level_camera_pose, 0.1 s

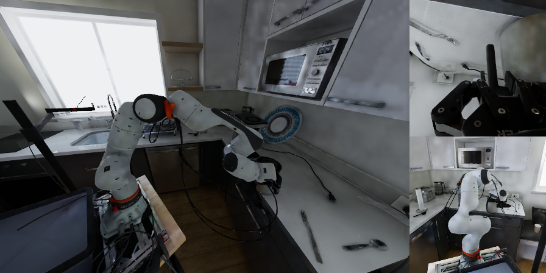R 358 480 422, 77 60 23, -33 6 94, 41. Camera 619, 0 45 89, 100 0 0
R589620355577560523467506594041

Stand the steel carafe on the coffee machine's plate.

R596624357577559524467505594042
